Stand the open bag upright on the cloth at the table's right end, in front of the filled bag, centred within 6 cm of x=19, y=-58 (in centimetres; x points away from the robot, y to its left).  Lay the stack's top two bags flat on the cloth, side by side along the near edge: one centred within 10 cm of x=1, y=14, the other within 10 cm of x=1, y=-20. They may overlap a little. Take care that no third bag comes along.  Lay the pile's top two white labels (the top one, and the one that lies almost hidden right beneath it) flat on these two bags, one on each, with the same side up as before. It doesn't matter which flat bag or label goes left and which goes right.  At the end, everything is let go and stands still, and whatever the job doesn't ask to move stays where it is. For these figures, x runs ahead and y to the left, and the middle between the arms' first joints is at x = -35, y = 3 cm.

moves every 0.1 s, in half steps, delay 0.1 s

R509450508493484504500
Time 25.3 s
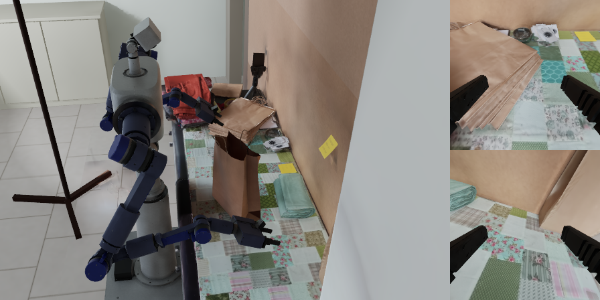C534 R545795540592537511522472406082e399782500 L495797753578562510513500401082e356782738

R517398522486468508500 L498504501
R522376525481462508500 L498504501
R519380524482462509500
R517382524480460510500
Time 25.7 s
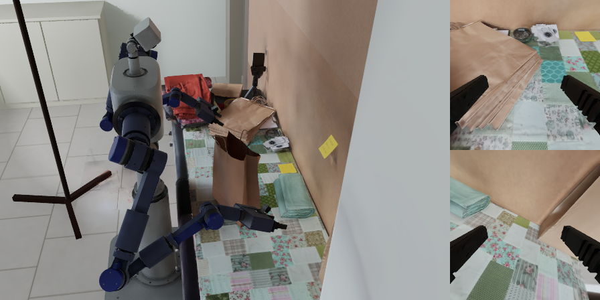C534 R549776543586545526543466416082e420774477 L495797753578562510513500401082e356782738

R514386525480458510500
R505400530478456511500
R498412536478456511500
R486428544477452513500
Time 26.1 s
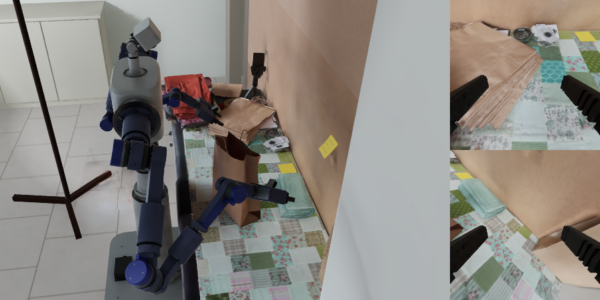C534 R551753550571556543569460439082e450749457 L495797753578562510513500401082e356782738

R476438547475448514500
R466452549472446517490
R460460555472444517490
R447470574473438516489
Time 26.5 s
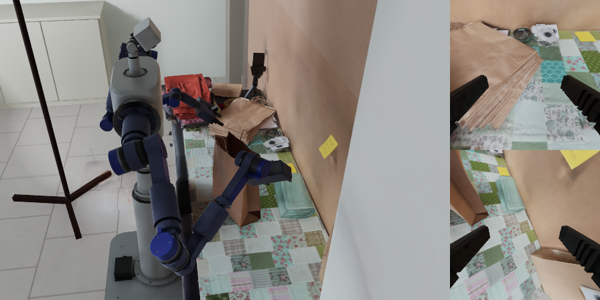C534 R546742559544573553590461479076e471725455 L495797753578562510513500401082e356782738

R439482578472436519493
R438488579470434519490
R438488579470434517492
R435490577470434517490
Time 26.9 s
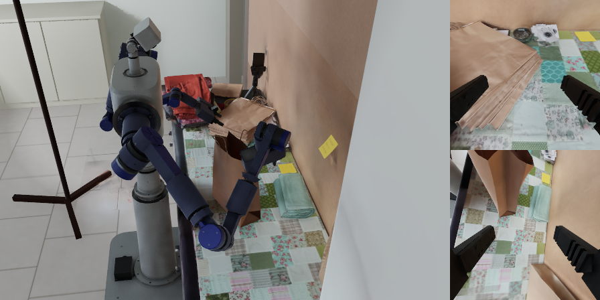C534 R533739574508587548592475531064e497730480 L495797753578562510513500401082e356782738

R434490575470434517493
R436490573470434519490
R436492573468434520492e559434631
R462496542482462509500e530448568
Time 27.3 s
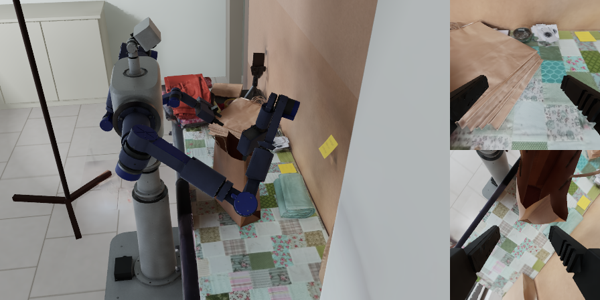C534 R520737590477594524568498574053e514724507 L495797753578562510513500401082e356782738

R489498512494490500500
hold
hold
hold
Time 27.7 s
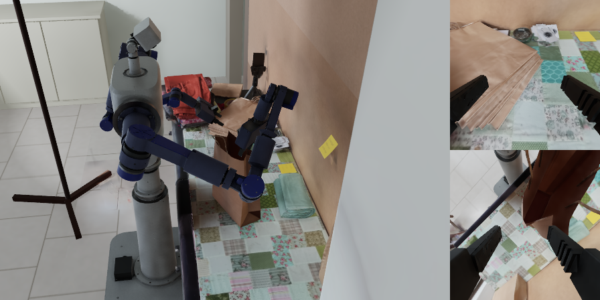C534 R517736593473595516559503581051e518718515 L495797753578562510513500401082e356782738

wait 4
R488524510493500490485
R475546520483500478485
R473552522483498478493e505474511
R477552521486498479500e506468507
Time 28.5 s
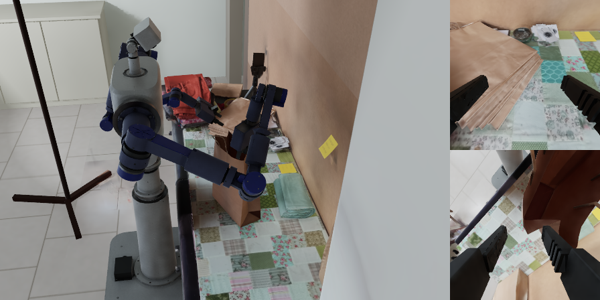C534 R514743596482598508559504580038e518718517 L495797753578562510513500401082e356782738

R484552511489500484500
R488554508493498492500
R500500500500500500500
R500500500500500500500
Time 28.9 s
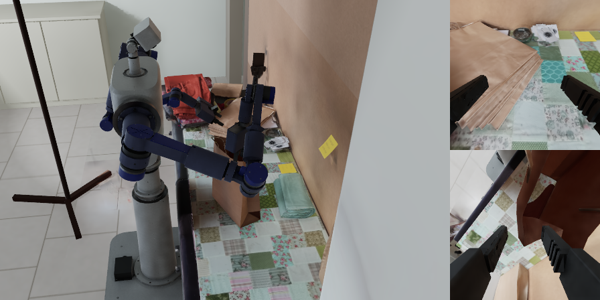C534 R513746597490599504561503579037e519715518 L495797753578562510513500401082e356782738

R499508498
hold
hold
hold
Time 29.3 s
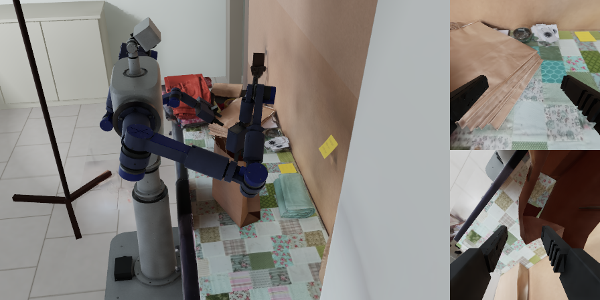C534 R513747597490599503561503579037e519714518 L495797753578562510513500401082e356782738

R495496504499498498500
R490494507498496499500
R488494508498494499500e504464501
R486494508499494496500e505456496
R493496504
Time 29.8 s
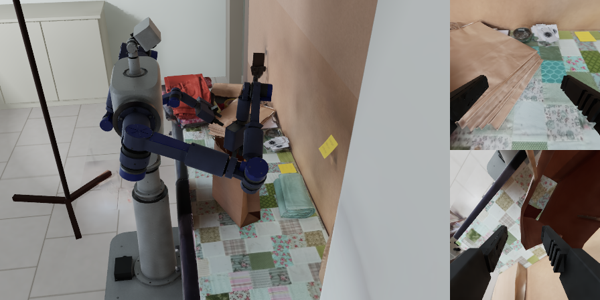C534 R510746598492600502558503581037e520711519 L495797753578562510513500401082e356782738

hold
hold
hold
R500518500500502500493
R498536501499504502493
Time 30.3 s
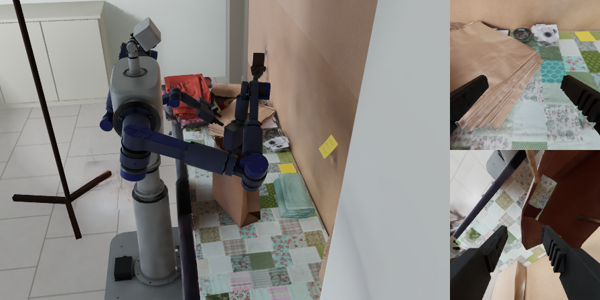C534 R510746599493600502558503581036e520709518 L495797753578562510513500401082e356782738

R498544499
R498544501e496508485
R500546500e496508485
R501544498
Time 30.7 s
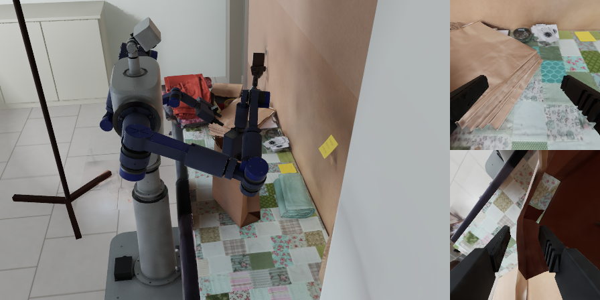C534 R510755599491600501560504580031e519712517 L495797753578562510513500401082e356782738

R499526498500500500479
R498506501500500500479
R500500500500500500489
hold
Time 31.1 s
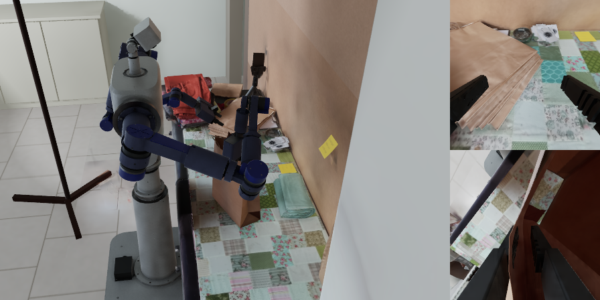C534 R509760598491600501560505580013e518714516 L495797753578562510513500401082e356782738

hold
hold
hold
R500500500500500500489
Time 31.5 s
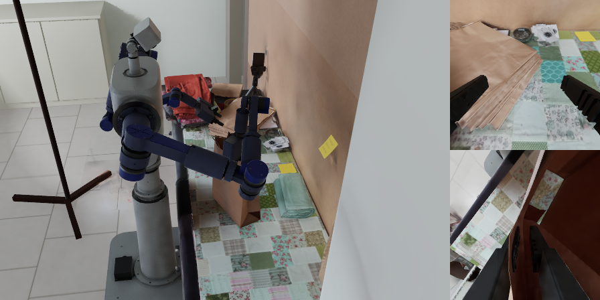C534 R509760598491600501560505580011e518714516 L495797753578562510513500401082e356782738

R500500500500500500489
R500500500500500500495
R500500500500500500495
R500500500500500500495
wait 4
R500496500
R500492500
R500492500
